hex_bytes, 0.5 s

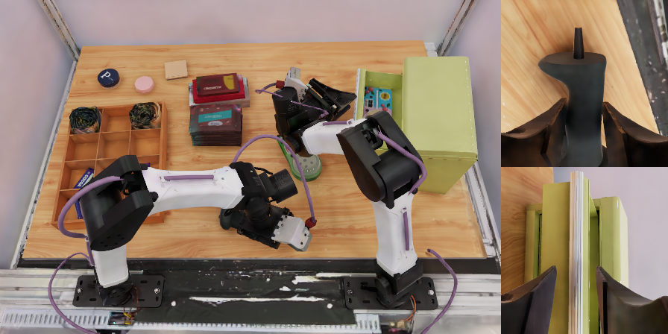R 215 799 626, 71 12 69, 19 -98 -3, 39. L -10 908 325, 22 97 -11, -45 0 -89, 35. Camera 936, -3 88 48, 100 3 0

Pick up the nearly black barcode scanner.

8C89767B2A8C95B72915E8747FD64C7F77F07FFFFF
